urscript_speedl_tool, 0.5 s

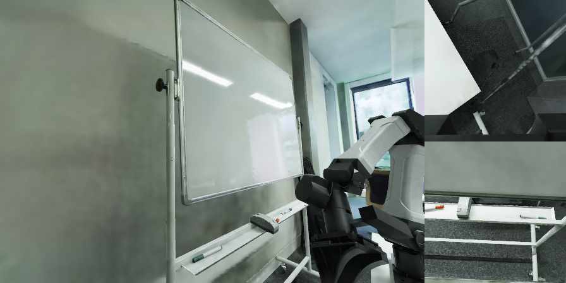R 235 271 368, -28 76 -59, -86 -47 -20, 33. Camera 392, 0 -10 100, 100 3 0

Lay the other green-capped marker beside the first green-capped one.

speedl(in_tool([-0.112, 0.038, -0.033, -0.21, -0.16, 0.25]), a=5)
rq_move(142)
